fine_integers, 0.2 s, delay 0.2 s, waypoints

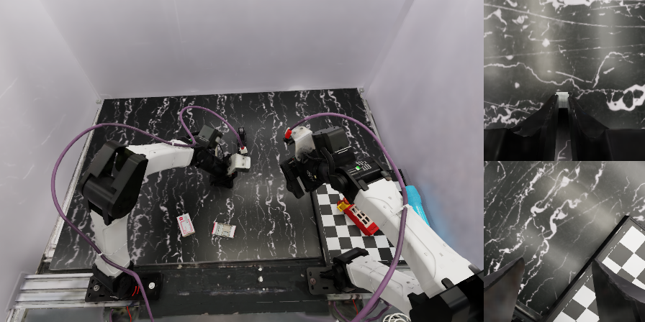R 237 -187 173, 52 39 -76, 59 -81 -1, 64. L 314 6 19, -7 -65 -75, -100 7 2, 11. Camera -129 -37 835, 55 0 -84, -3 -100 -2
23673,-18652,17334,-26189,-8464,-9694,6407,31407,599,1890,17304,-18479,6227,1051

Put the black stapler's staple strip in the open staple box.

23706,-18585,17265,-26188,-8540,-9743,6428,27435,1707,4890,17357,-18457,6320,534
